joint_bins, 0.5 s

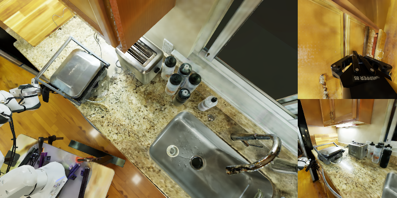R joints 55 81 -11 -73 -64 137 45, 549 378 -236, 63 -41 -66, -62 25 -75, 0. Camera 388 -459 1001, 23 8 -97, 34 -94 0

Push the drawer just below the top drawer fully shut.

133 118 129 115 128 127 132 1
